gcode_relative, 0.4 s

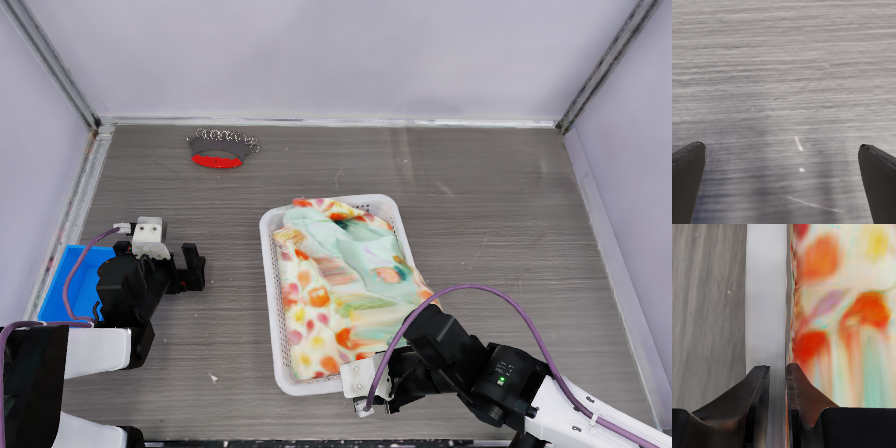R 132 -73 108, 6 71 -70, 95 17 26, 11. L 365 296 42, 91 -8 -40, -6 -100 6, 89. Camera -11 -2 841, 49 -1 -87, 0 -100 1

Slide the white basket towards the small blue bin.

T1 G91 G1 X-0.4 Y-1.2 Z-0.9 A-0.4 B0.3 C-0.1 S40.2
